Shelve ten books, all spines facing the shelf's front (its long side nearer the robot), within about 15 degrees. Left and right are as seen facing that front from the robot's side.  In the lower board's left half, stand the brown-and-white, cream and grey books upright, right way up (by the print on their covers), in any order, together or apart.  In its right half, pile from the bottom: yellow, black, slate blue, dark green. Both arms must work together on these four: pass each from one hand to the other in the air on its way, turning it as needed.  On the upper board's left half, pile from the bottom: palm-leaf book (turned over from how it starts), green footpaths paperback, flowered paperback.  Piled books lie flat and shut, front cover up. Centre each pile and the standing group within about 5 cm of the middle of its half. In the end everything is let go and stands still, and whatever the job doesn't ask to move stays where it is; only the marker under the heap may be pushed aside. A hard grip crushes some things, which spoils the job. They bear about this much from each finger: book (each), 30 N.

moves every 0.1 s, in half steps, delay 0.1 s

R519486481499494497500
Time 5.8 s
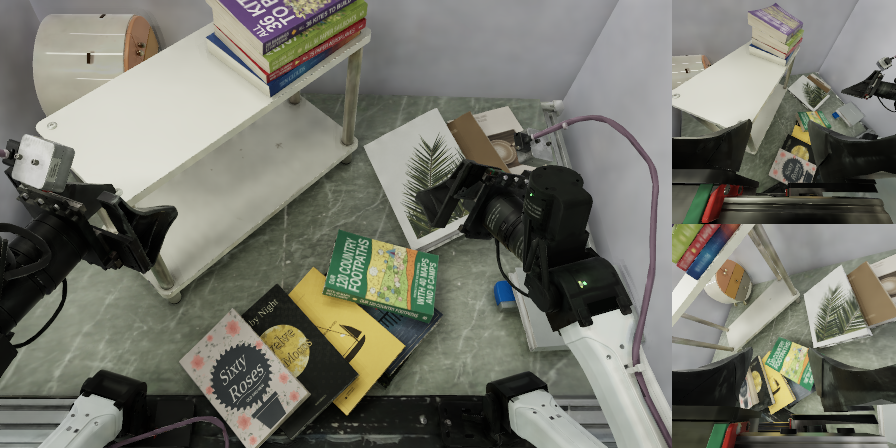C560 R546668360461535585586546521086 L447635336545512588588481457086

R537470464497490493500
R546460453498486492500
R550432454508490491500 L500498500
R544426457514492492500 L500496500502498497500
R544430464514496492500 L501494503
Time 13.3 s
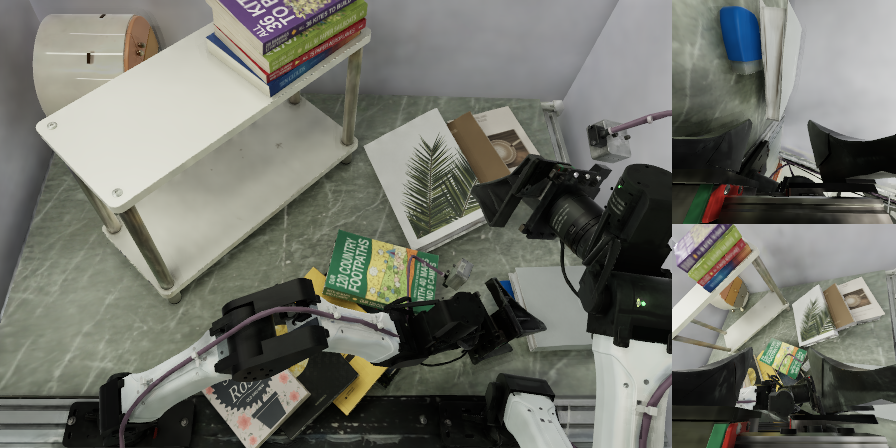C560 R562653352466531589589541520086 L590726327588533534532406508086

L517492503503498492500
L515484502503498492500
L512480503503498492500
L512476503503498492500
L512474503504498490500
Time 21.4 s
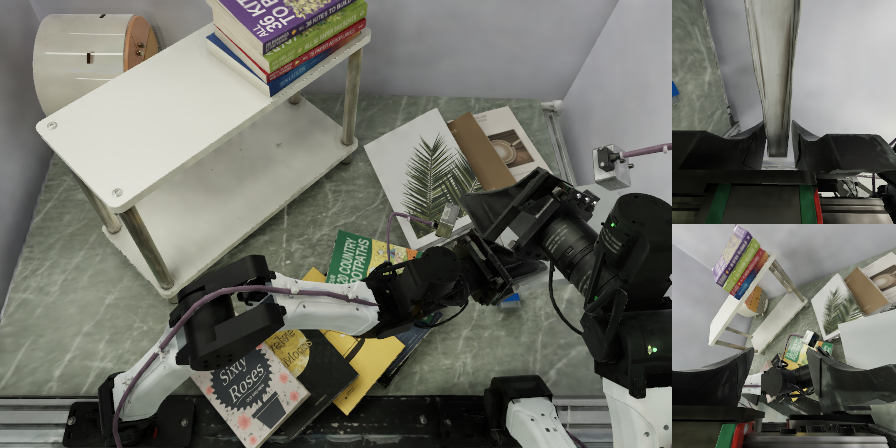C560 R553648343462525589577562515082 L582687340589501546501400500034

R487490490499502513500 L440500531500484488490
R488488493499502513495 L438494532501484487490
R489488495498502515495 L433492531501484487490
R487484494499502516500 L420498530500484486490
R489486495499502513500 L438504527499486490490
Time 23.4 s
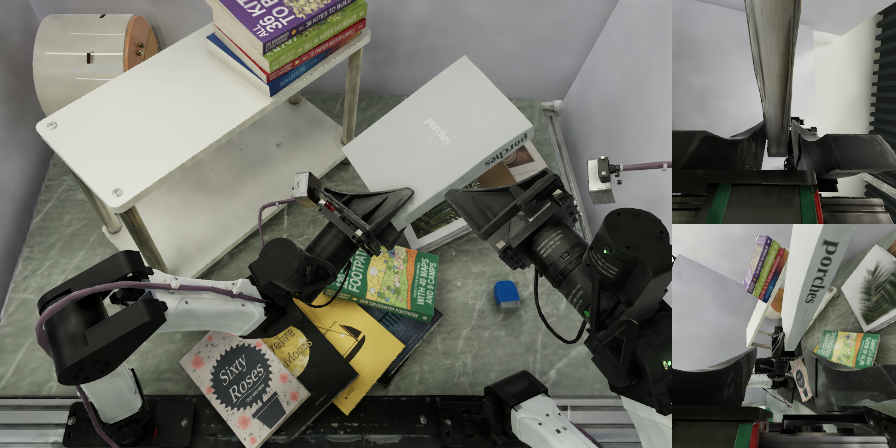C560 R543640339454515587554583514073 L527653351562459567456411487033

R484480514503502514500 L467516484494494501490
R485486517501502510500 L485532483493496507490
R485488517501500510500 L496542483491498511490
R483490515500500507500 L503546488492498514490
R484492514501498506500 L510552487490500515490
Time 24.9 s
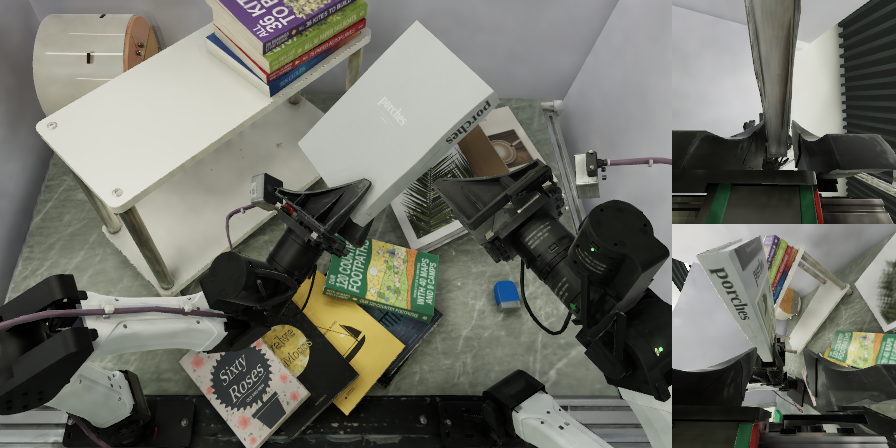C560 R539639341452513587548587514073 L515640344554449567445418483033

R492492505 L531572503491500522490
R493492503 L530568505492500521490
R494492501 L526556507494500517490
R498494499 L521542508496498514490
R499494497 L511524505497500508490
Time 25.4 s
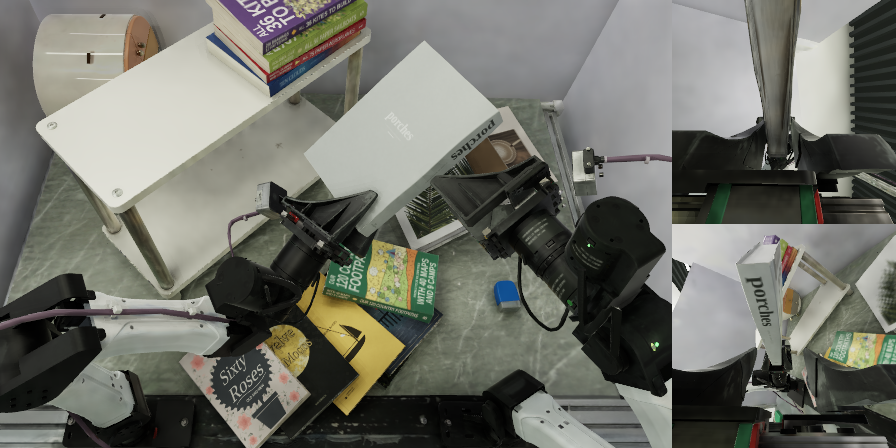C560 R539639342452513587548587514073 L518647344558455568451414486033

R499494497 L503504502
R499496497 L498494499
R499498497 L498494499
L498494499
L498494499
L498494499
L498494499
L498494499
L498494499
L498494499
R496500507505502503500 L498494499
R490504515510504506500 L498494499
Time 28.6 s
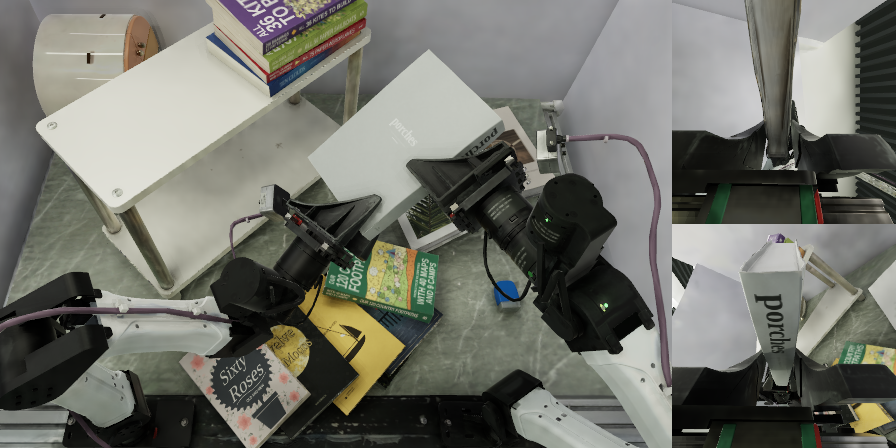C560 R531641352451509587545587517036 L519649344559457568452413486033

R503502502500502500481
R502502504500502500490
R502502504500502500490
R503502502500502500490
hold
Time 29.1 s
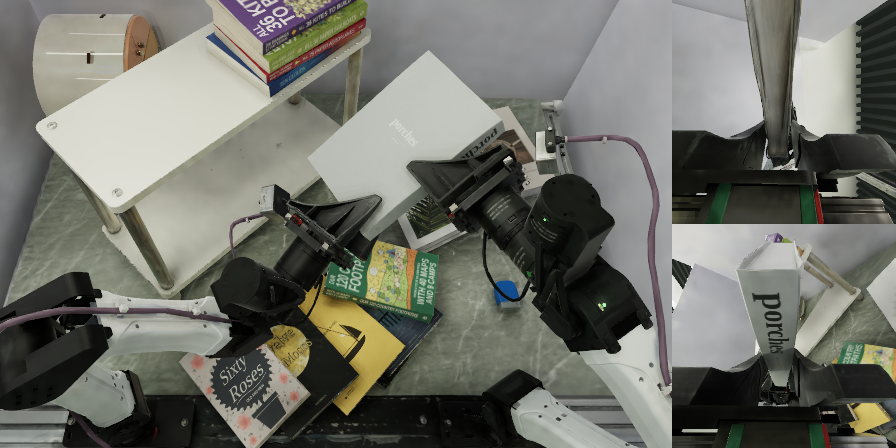C560 R531642352451509587546587517034 L519649344559457569453413486033

hold
hold
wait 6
L500498500500500500532
R500498500 L498496499500500500532
L483502489501498498526
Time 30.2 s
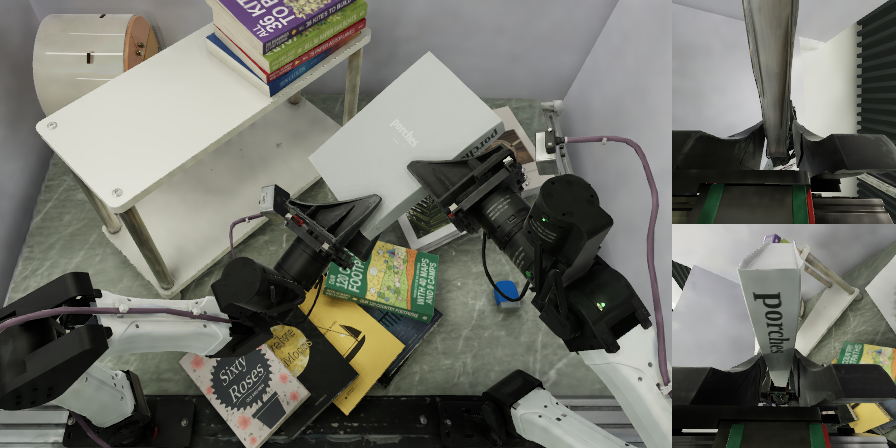C560 R532643353453510588546587515034 L519649344559457568453413486062

R496492495 L468512483501496498500
R494492494 L451532469
R494492494 L443550460499494502500
R494492494 L457568459497496512500
R494492494 L475584468496496526500
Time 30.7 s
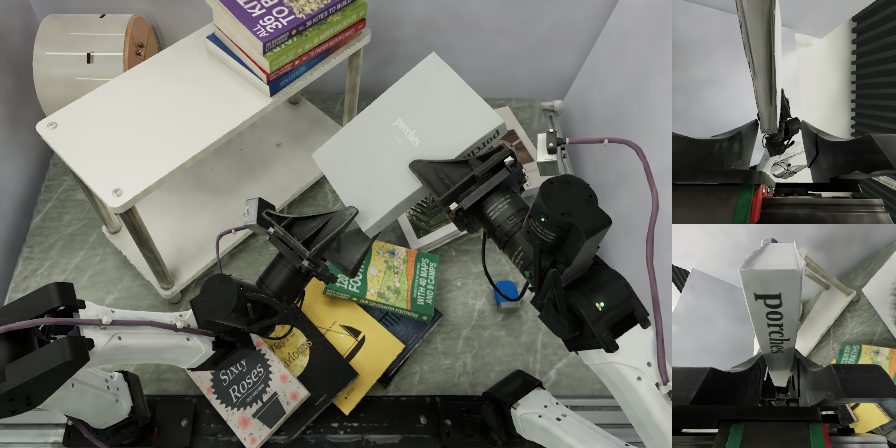C560 R532643353454510588546587515034 L512651338560455566450414486064

R496492495 L493578484495494527500
R496492495 L496576491497496538500
R496492495 L497576493500498549500
R498492496 L491558504504500561506
R498492496 L494538510510504567506
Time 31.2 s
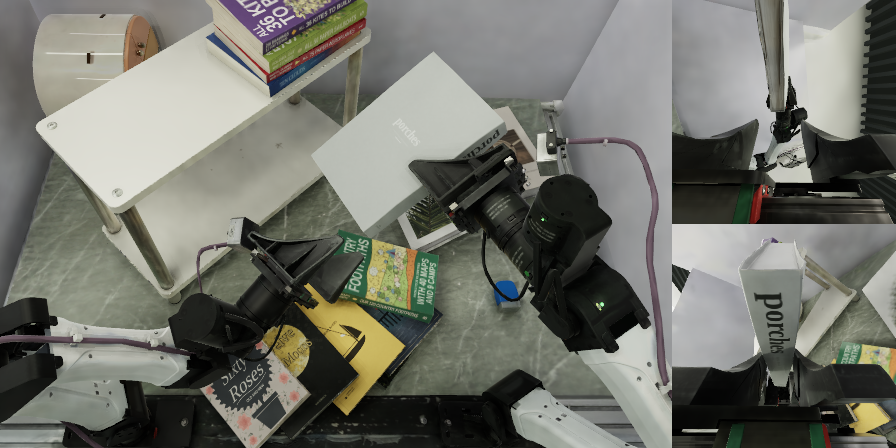C560 R532643353453510588546588515034 L507655331566460563460410485065

R499494497 L496528526510504575508
R499496497 L503524530508504578500
L501528524505508583506
L495536520502508584500
R492498505513502491490 L485540517501508585506
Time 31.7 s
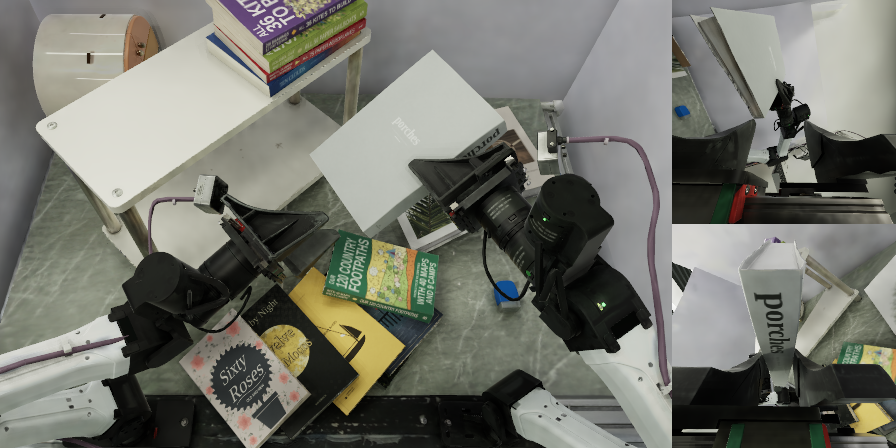C560 R532642352453509588546588516034 L500643335576471558485405473076

R484496511526504485490 L478540512499508584500
R461512509531500477490 L471542508497510581506
R446532511533498473490 L465542507497508576500
R453544515526502474490 L471552505495508565500
R451552514526502474490 L468548506493506560500
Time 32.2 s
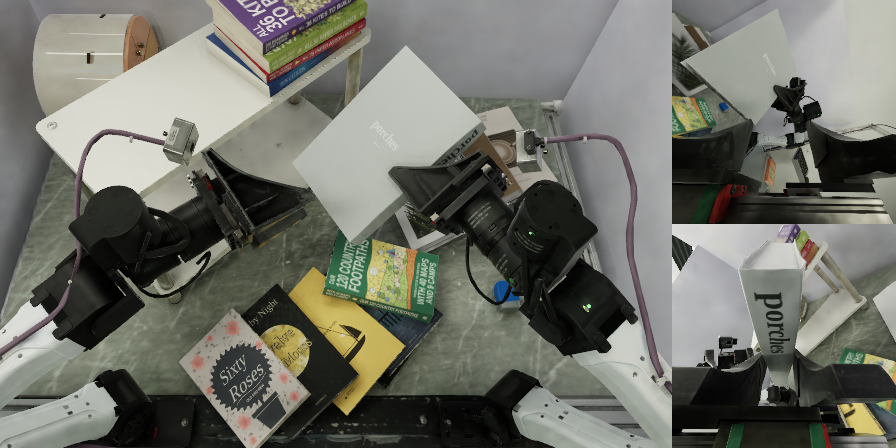C560 R524643350447503585552580530034 L494634335583491555513407466083

R450548511529504476490 L466538509494504555500
R454546509527504479490 L465526511495502549500
R451544500528502478490 L473514516498498537500
R449542499530504479490 L483516520496496526500
R453542499527504479490 L490518524496492518500
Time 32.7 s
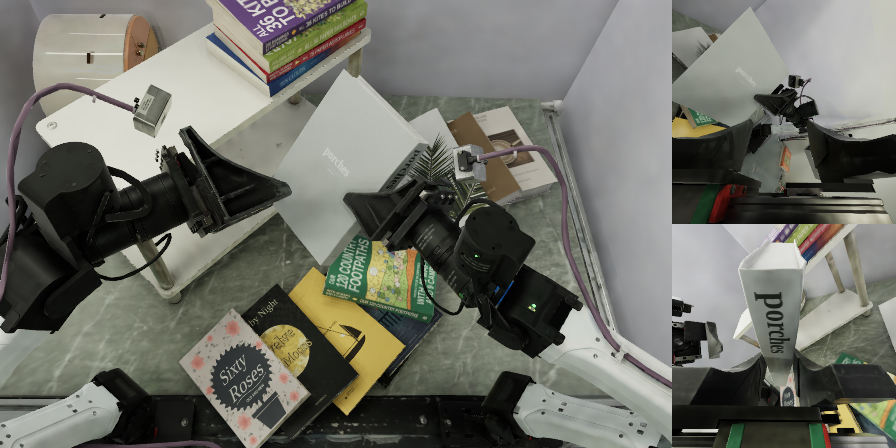C560 R511653349441502581562565544034 L486629334585504553529413460083

R450550493528504478490 L493522526494492513500
R453552492528504478490 L497526524495492511500
R458548492527504479490 L499530525493494512500
R455552486527504479490 L500530523493494512500
R456552484527504479490 L501530524493494512500
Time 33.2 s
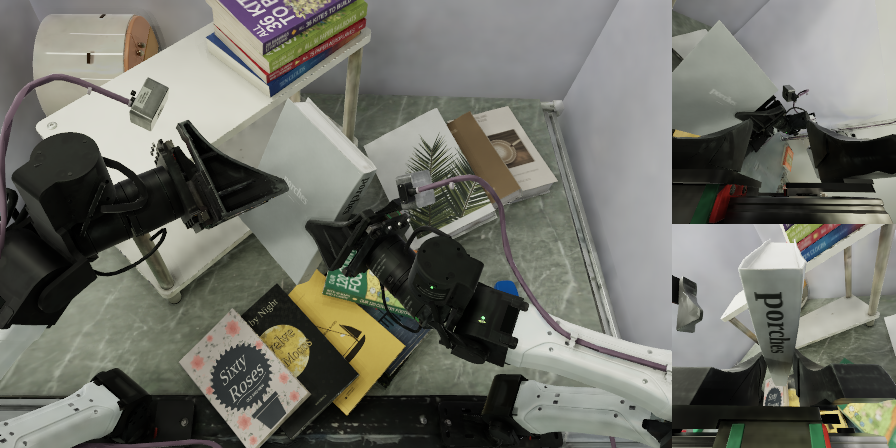C560 R499662345437499577568547556034 L485628335584506553532414460083

R458552484526504481490 L501526522494494510500
R458554481527502479490 L500522519495494508500
R459554482527504479490 L499518516496494507500
R461552480527504479490 L496508510498494503500
R457556478527502479490 L497502505
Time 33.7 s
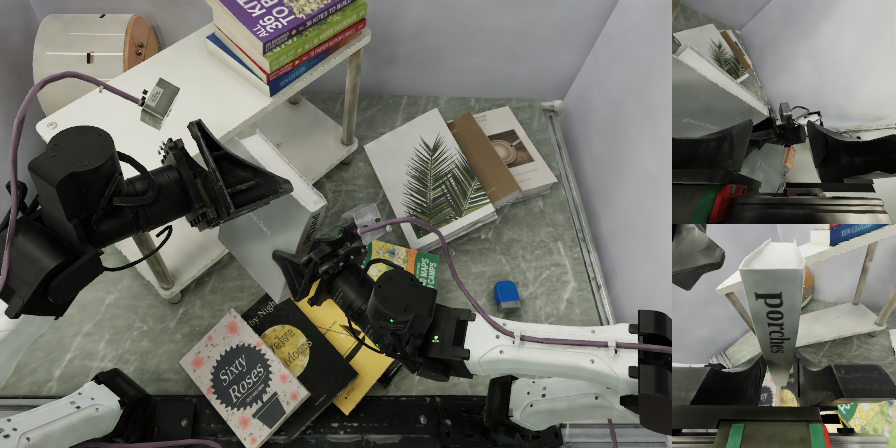C560 R487672339432497573570527566034 L486632337583513554536414464083

R461554480526500481490 L494494501
R465550485523500482490 L496492500
R474542489518502486490 L497492498
R483536497514504490490 L499494497
R489528503509504494490 L501494498
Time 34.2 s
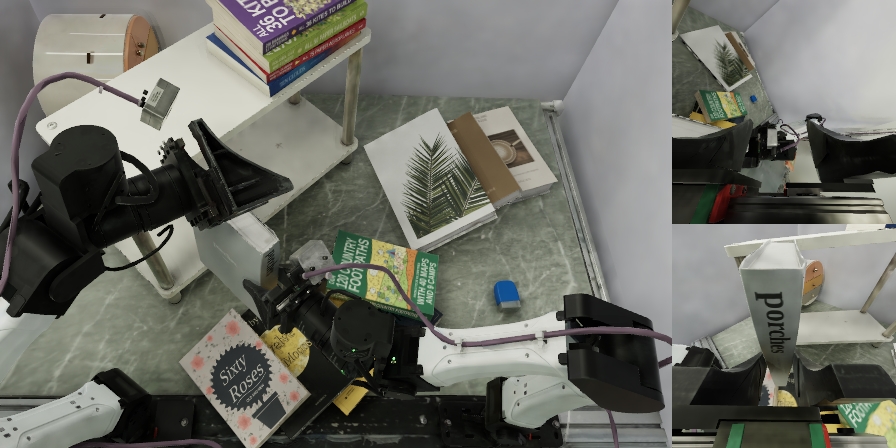C560 R476682333428497569569507572034 L486633338582513555538414465083

R493524507505504496490
R493520507502504497490
R494516506
R492512505501504498490
R492508505
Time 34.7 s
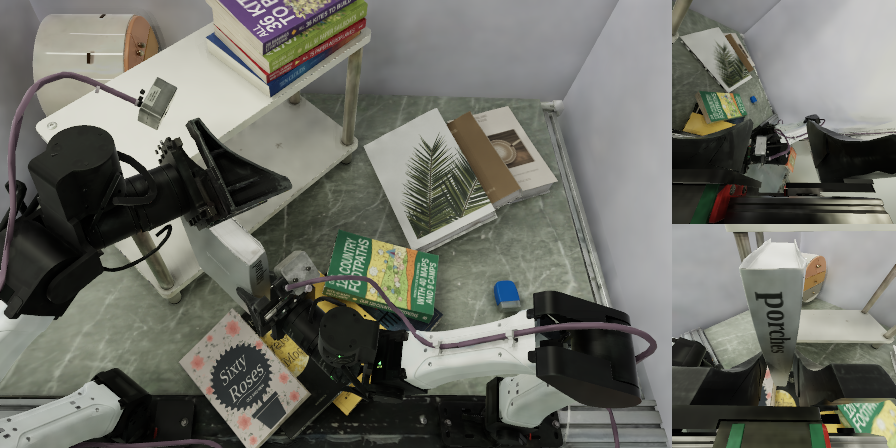C560 R473688334428499569569501572034 L486632338582513556538414464083

R491504504500504500490
R492504505
R495502504
R500500504
R502498504
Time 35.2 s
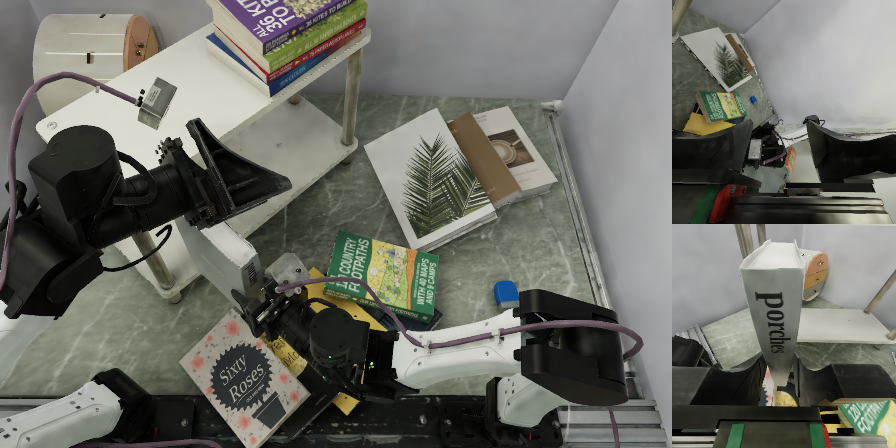C560 R471690334428501569569500572034 L486632338582513556538414464083

R505496503
R505496503
R505496503
R505496503
R505498503
R503500502
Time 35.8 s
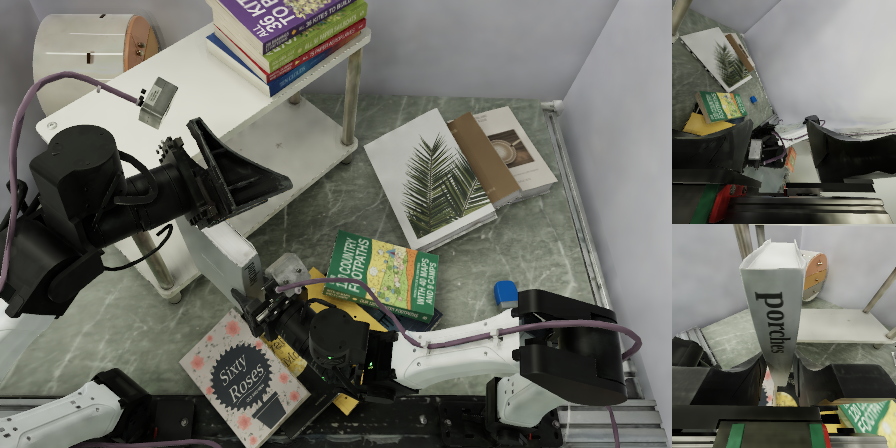C560 R471689334428500570570501572034 L486632338582513556538414464083

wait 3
R500504500
R500504500
R500504500
hold
R500504500
R487508509499498494490
R475512517496498491490
R460508527496496491490
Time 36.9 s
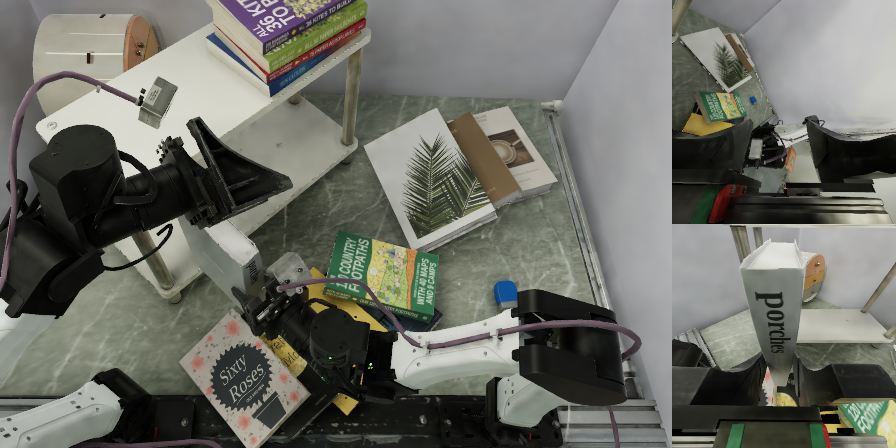C560 R471689334429500571571501571034 L486632338582513556537414465083

R451498533495496492490
R446498544496496495490
R443500549497496498490
R437508555497496498490
R435510559496496495490
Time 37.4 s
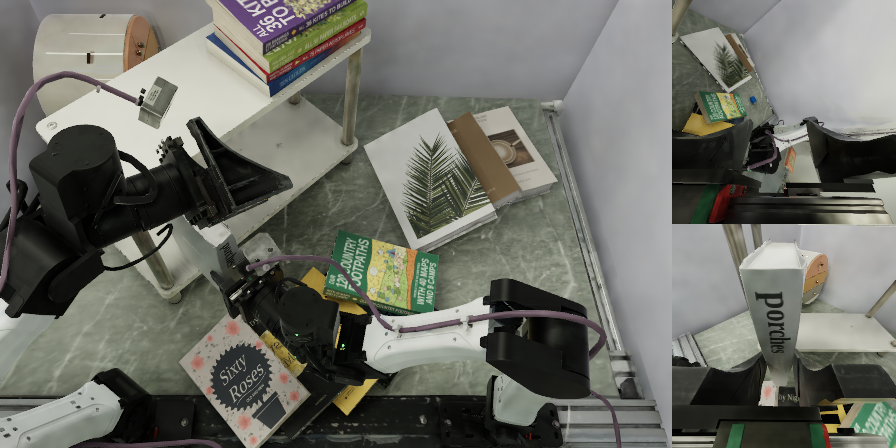C560 R461689343430502571571499570034 L486632338582513556537414465083

R431506561498494496490
R429500562497494498490
R428500563497494498490
R429504562497496498490
R436504557
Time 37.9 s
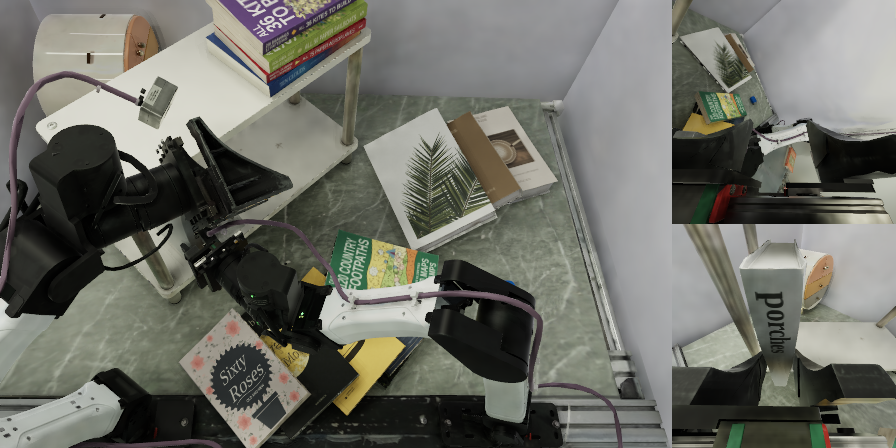C560 R448690354430503571571499570034 L486632338582513556537414465083

R447502552499496502490
R462508538
R473510528
R483516515
R485514509
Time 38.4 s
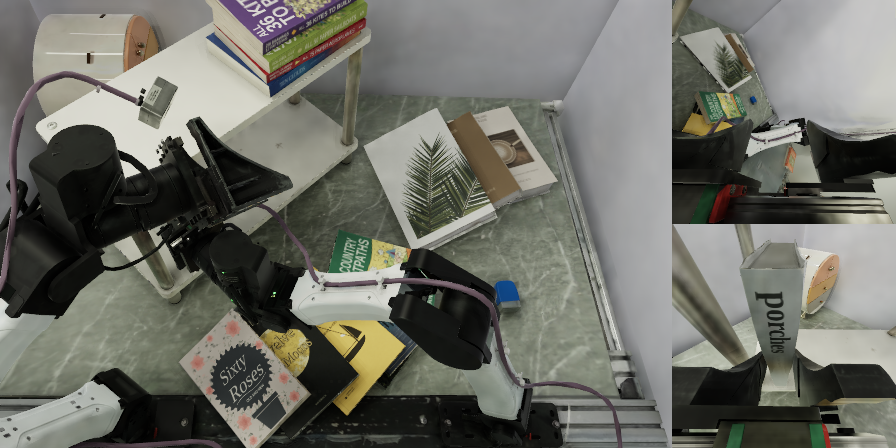C560 R440693362430503571571499570034 L486632338582513556537414465083

R490510508
R491506506
R494498506500500507490
R495500504
R497500505500500504514
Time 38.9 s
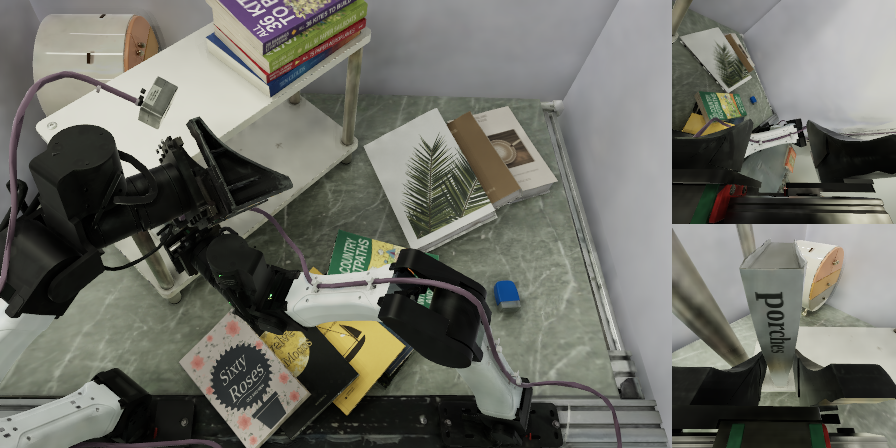C560 R439697362429504571571499571034 L486632338582513556537414465083

R495498504500498504513
R496498502499498502511
R498502503
R498506503
R498504503
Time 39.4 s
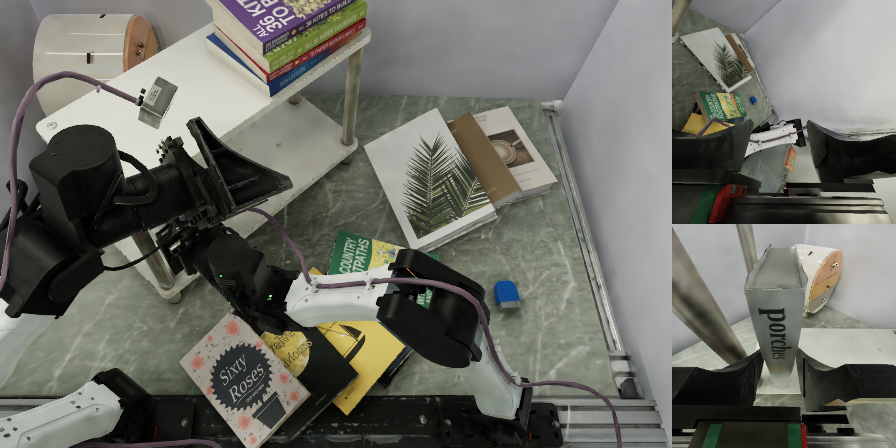C560 R438696362429502571571500571046 L486632338582513556537414465083

R503502502499500502500
R508498498
R520498487
R528500478
R537500471
R530484474
R526460476502500508500
R521452473503500511500
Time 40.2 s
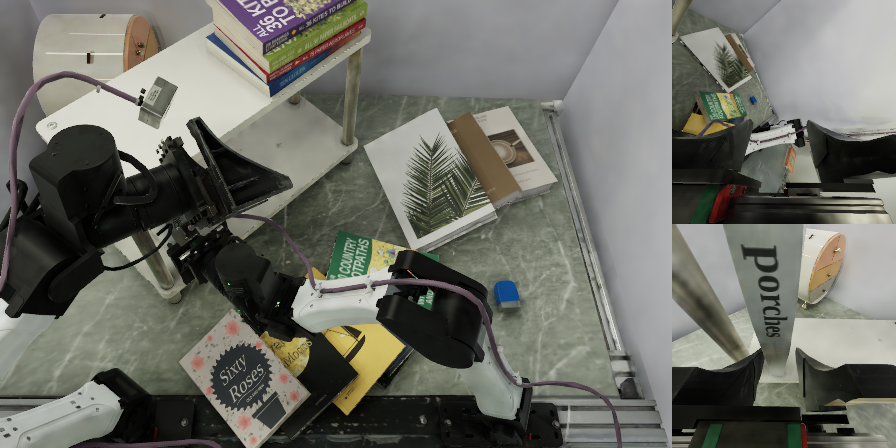C560 R442702361429506571571498571046 L486632338582513556537414465083

R524460473502500508500
R526470474
R526474476
R528474478501502503500
R526472481
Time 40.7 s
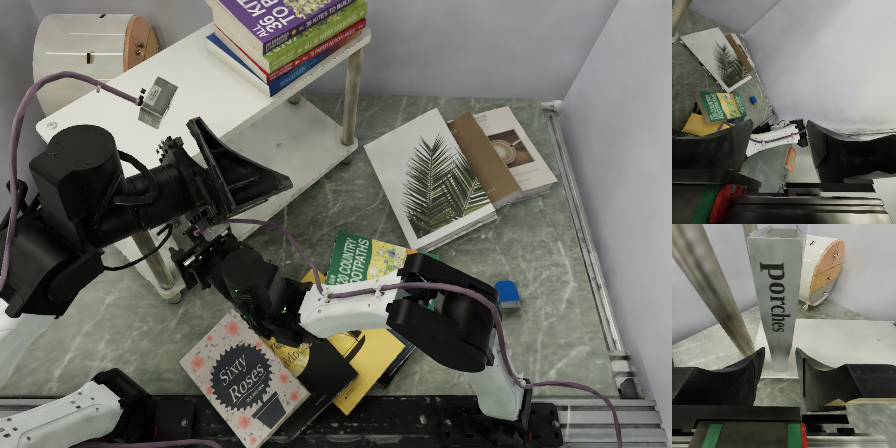C560 R444700357428505570570499572046 L486632338582513556537414465083

R521470485
R518472490
R517478492
R517480492
R517480492
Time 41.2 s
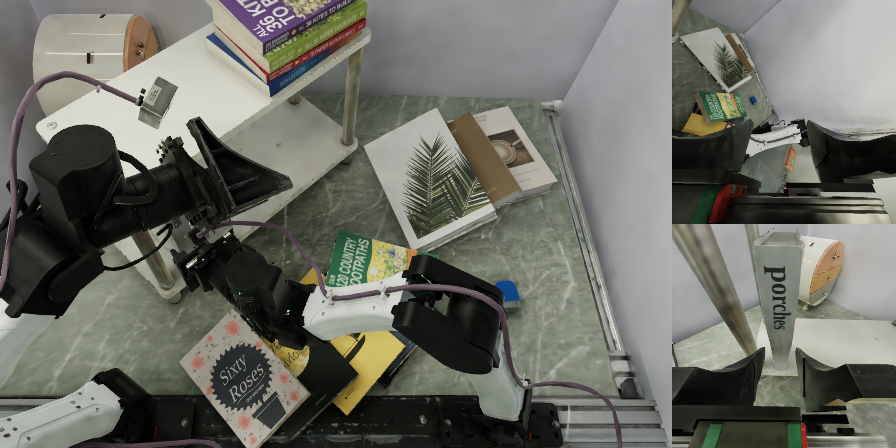C560 R445699356428505569569499572046 L486632338582513556537414465083

R514478492
R508482495
R504492498
R502506501
R500510500
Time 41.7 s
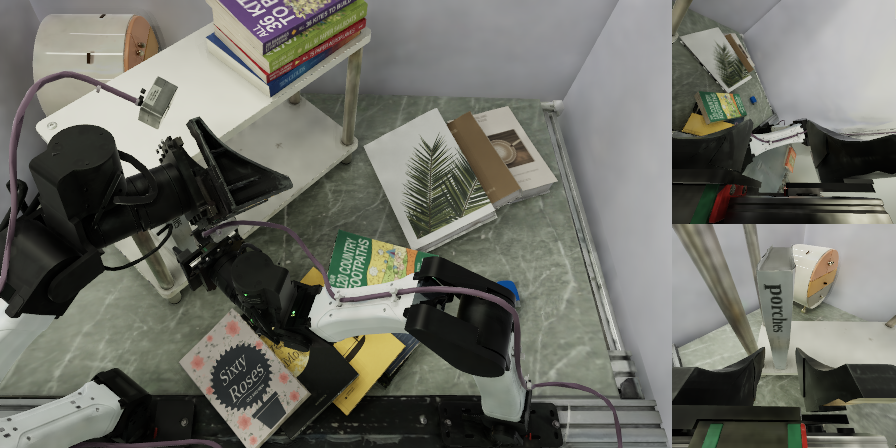C560 R447695355429502570570500571046 L486632338582513556537414465083

R500508500
R499506502
R499506502
R499506502
R498506499
R498506499
R498506499
R499506502
R520512479496498500500
R542516460491494499500
R542512460490494501500
R554482477489494507508
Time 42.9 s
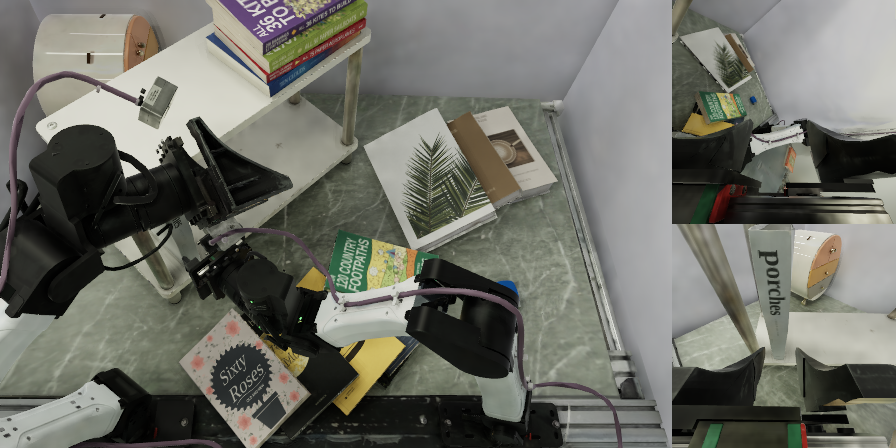C560 R452702351429509569570499572046 L486632338582513556537414465083

R561464500486494510508
R577476508481494507506
R585482522478496505507
R584492529476494504507
R582500527476492501505
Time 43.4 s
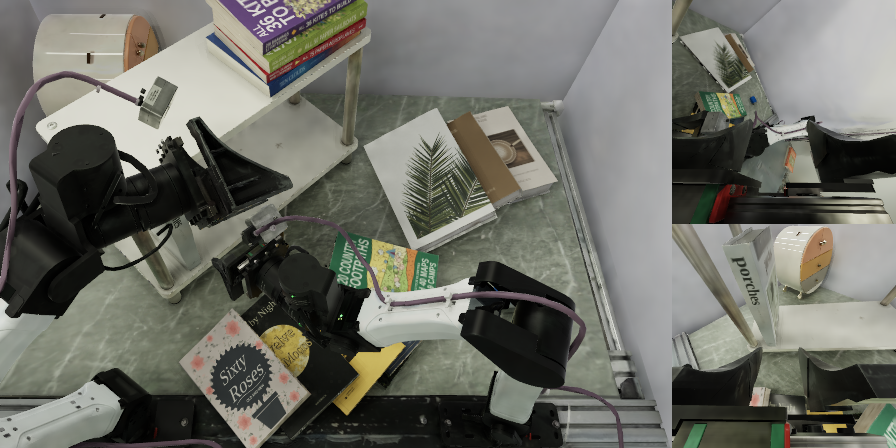C560 R465696353428510569569509571057 L486632338582513556537414465083

R581506525474492500507
R580506524474492500506
R579506521474492500505
R580506519473492502507
R581508518473492502507
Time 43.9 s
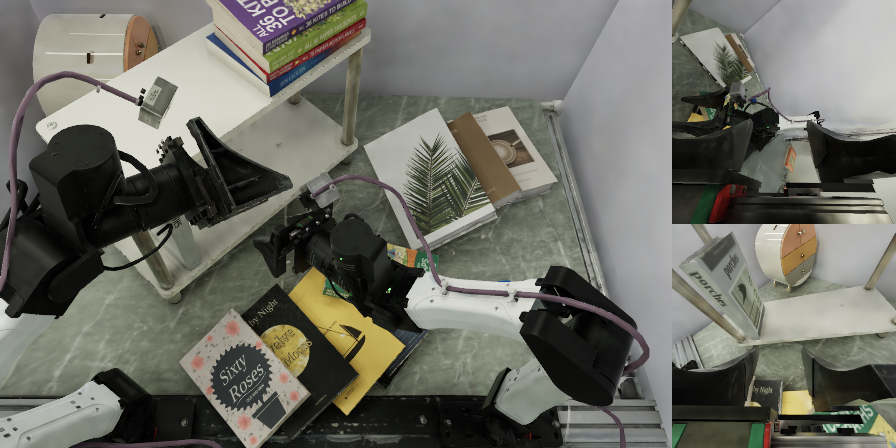C560 R484694362429517568570522568067 L486632338582513556537414465083

R580510515472490504505
R581512510472490504507
R582512509472490504507
R581512506472490504505
R581510503474490505507
